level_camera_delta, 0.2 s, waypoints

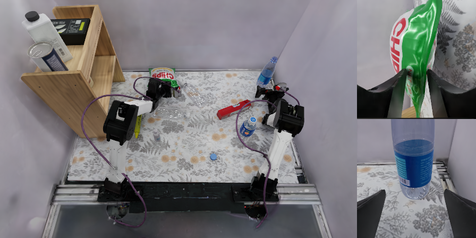R 499 895 744, 1 -15 99, 100 0 -1, 89. L -103 876 747, 36 45 82, 4 87 -49, 35. Camera 961, -1 86 51, 100 1 0

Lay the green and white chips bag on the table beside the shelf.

R500499500501499500501 L500498500502499500492
